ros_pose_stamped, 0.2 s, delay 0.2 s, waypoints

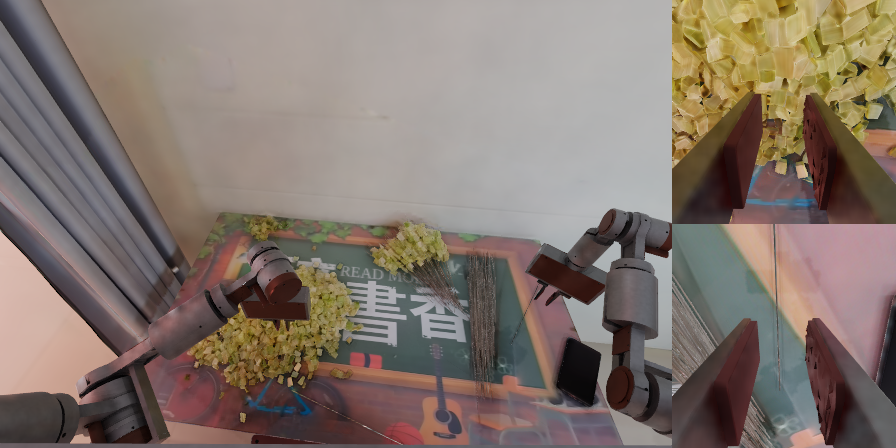R 515 -574 107, 0 0 -100, -65 -76 0, 22. L 437 135 99, 1 -1 -100, -4 -100 1, 20. Base. Camera 61 0 884, 68 0 -73, 0 -100 0
right_pose: {position: {x: 0.5154, y: -0.5735, z: 0.1070}, orientation: {x: 0.939, y: -0.344, z: -0.001, w: 0.000}}
right_gripper: {position: 0.0219}
left_pose: {position: {x: 0.4370, y: 0.1346, z: 0.0985}, orientation: {x: 1.000, y: -0.018, z: 0.004, w: 0.003}}
left_gripper: {position: 0.0199}
base: {forward: 0.0000, left: 0.0000, turn_left: 0.000}

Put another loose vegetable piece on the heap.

right_pose: {position: {x: 0.5154, y: -0.5731, z: 0.1067}, orientation: {x: 0.939, y: -0.343, z: -0.004, w: -0.001}}
right_gripper: {position: 0.0215}
left_pose: {position: {x: 0.3300, y: 0.1428, z: 0.0934}, orientation: {x: 0.999, y: -0.037, z: 0.002, w: 0.004}}
left_gripper: {position: 0.0208}
base: {forward: -0.0001, left: 0.0000, turn_left: 0.001}
